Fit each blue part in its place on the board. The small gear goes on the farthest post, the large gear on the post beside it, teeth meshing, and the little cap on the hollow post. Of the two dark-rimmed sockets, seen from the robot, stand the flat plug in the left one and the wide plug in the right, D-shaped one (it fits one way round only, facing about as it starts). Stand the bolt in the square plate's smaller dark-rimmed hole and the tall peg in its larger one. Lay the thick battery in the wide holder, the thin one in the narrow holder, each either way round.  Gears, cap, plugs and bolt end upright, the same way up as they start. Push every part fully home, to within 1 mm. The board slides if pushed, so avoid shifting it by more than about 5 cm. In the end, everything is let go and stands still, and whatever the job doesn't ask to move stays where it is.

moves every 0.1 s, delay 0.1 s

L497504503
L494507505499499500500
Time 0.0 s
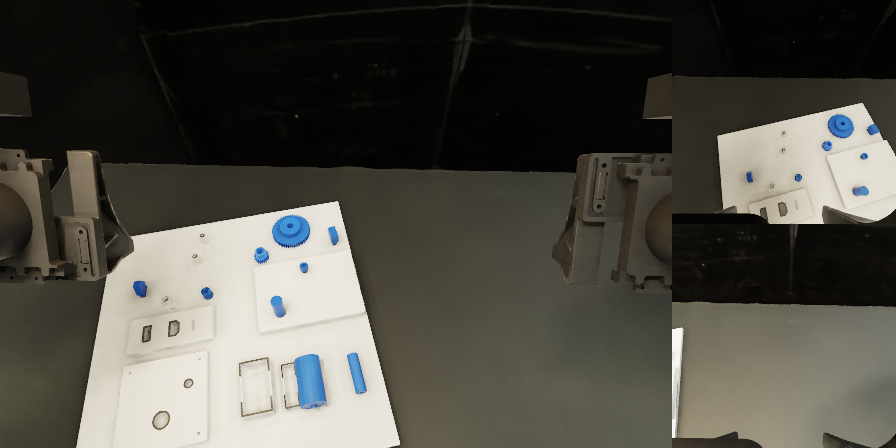C553 R558583300503568573600500495073 L436579305506568573600499492074

L490514509496498500500
L485522512492496500500
L483530514488494499485
L483532515485493499485
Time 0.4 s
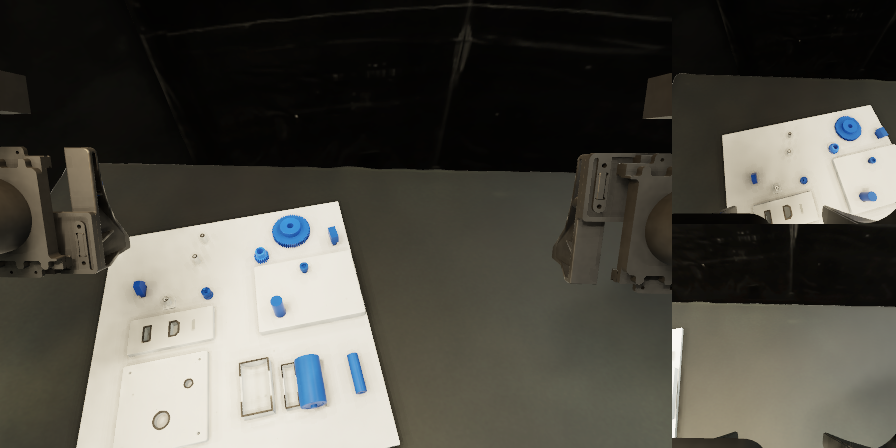C553 R558583300503568573600500495073 L433582308504569572600499496068

L483534513483491498481
L483537511480490498491
L482545505477488498476
L482551501474486498493
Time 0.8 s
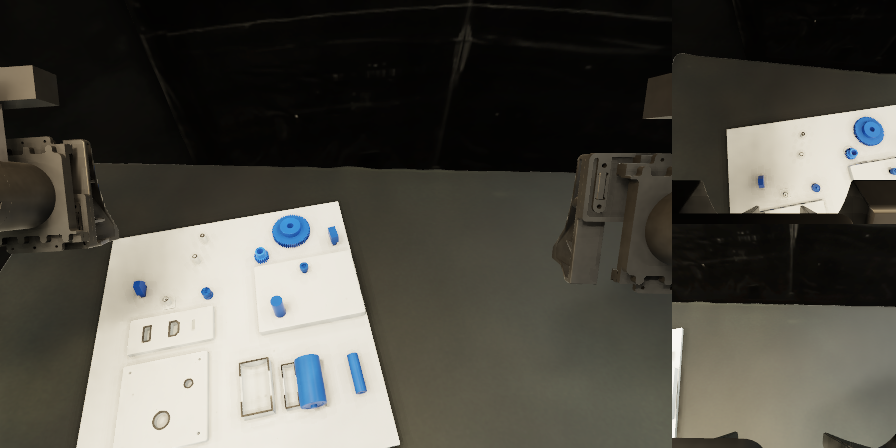C553 R558583300503568573600500495073 L429589315501577563600497503036

L482555497474486499486
L483555495475487499500
L486544492480489500495
L488538490484491500505
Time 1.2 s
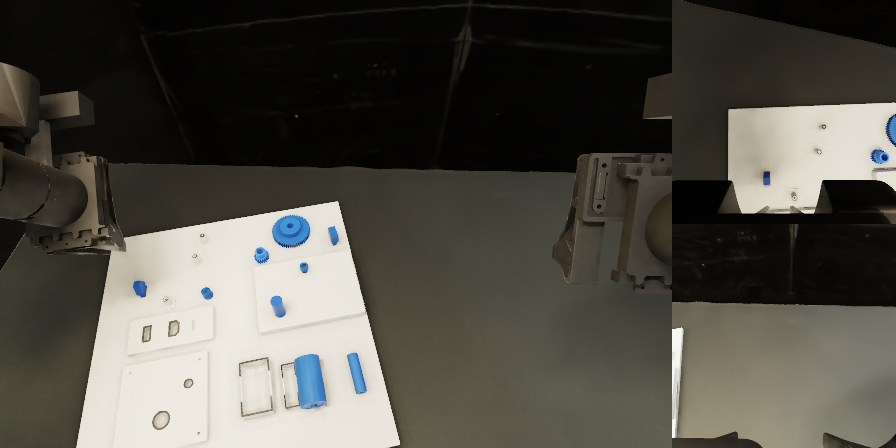C553 R558583300503568573600500495073 L425604319497589546599496514020

L490532490488493501500
L491531492489494501500
L491529492490495501500
L492529492491496501500
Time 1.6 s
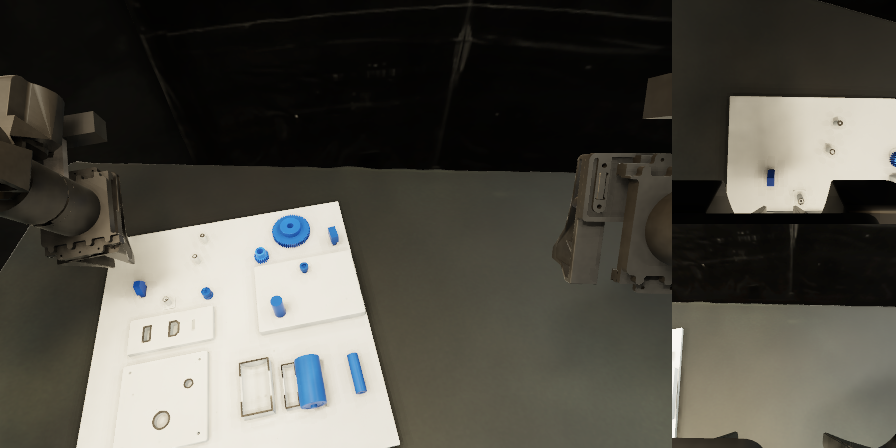C553 R558583300503568573600500495073 L424611319496592539598497519023

L492526493493496501500
L493525493494496502500
L493527493494497502500
L493529491493497501500
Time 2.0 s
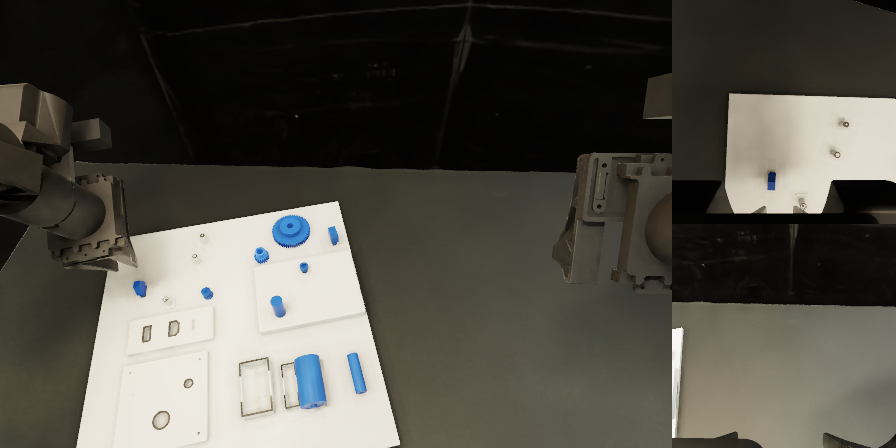C553 R558583300503568573600500495073 L423613319495592538598497520023

L494529491492497501500
L494528490492497501500
L494526490492497501500
L494523489493498501500
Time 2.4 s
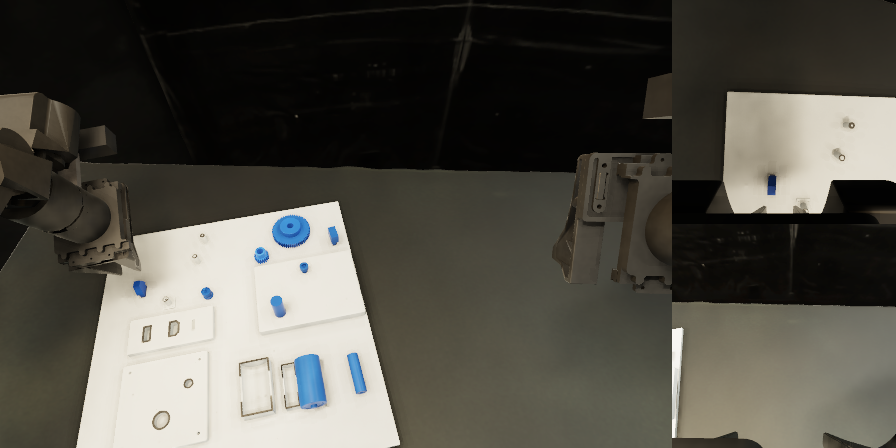C553 R558583300503568573600500495073 L423616320495593536598497521023

L494521490493498501500
L494520490494498501500
L494520490494498501500
L494520489493498501500
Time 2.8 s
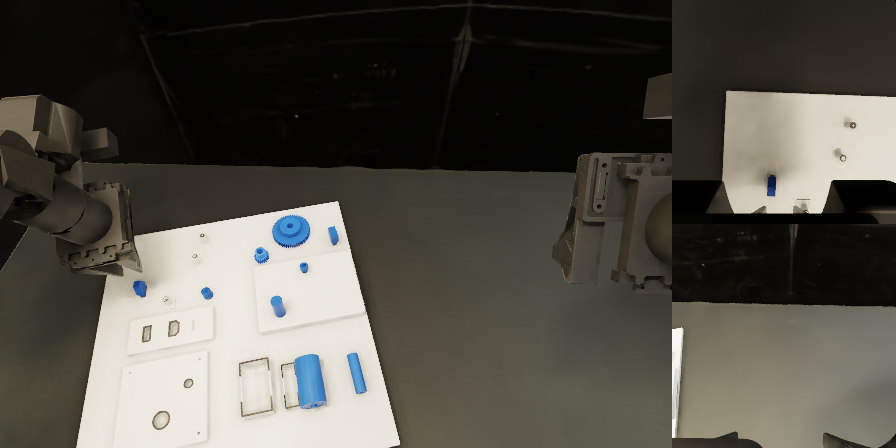C553 R558583300503568573600500495073 L423617320495593536598497521023

L495518490494498501500
L496511493496499501500
L498503496
hold
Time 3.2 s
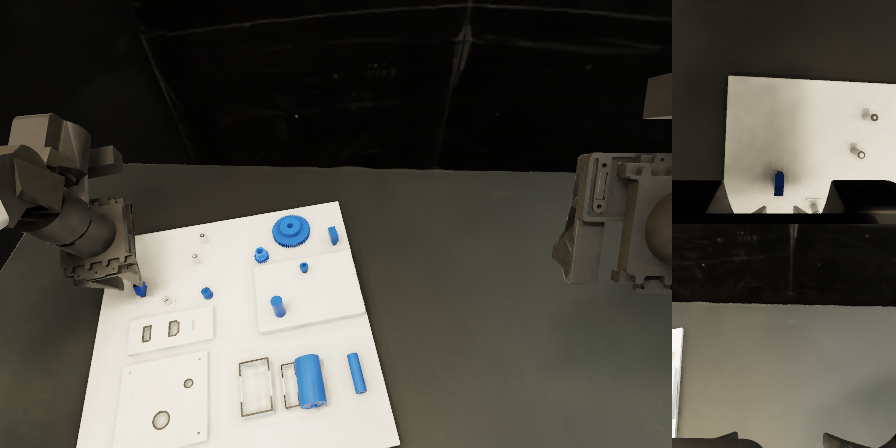C553 R558583300503568573600500495073 L422622317494595530597499522023

L500498501
L500498501
L500498501
hold
L500498501
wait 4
L500504503500502500500
L499508504500504500500
L499509505500504500500
L499512505500505500500
L500513505500505500500
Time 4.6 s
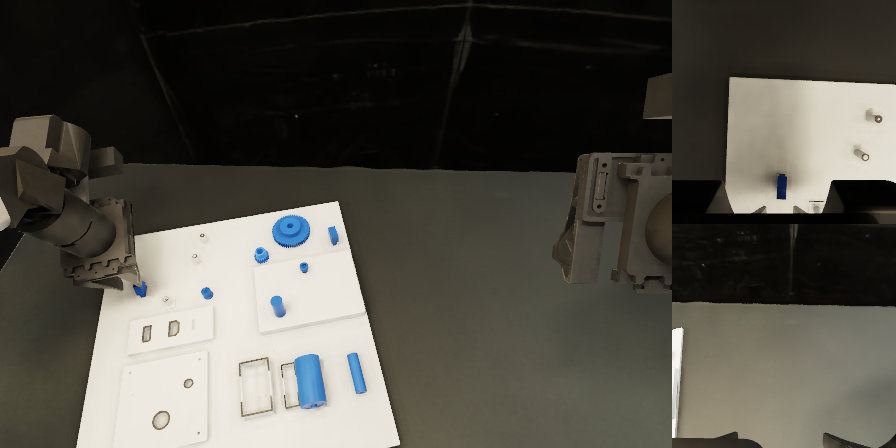C553 R558583300503568573600500495073 L421623317493595530598500521023

L501514505500505500500
L501514504500504499500
L502515503500504499500
L502516502499503499500
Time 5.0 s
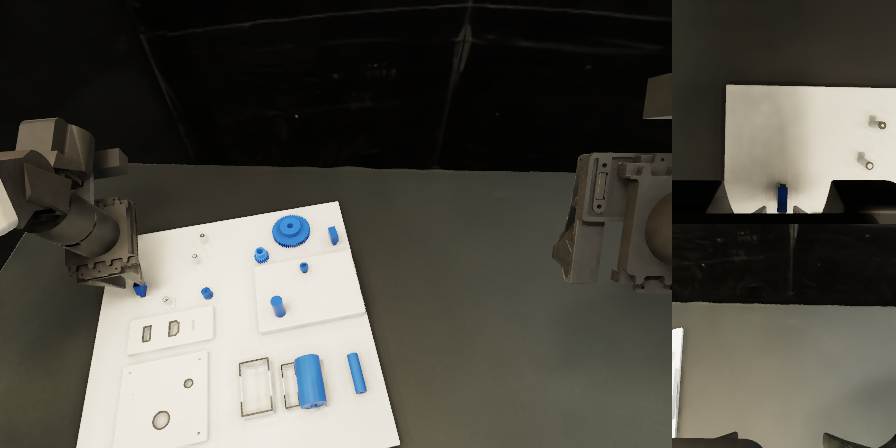C553 R558583300503568573600500495073 L421625319493595532598500519023

L503514501499503499500
L503512499499503499500
L503509498499503499500
L503508498499503499500
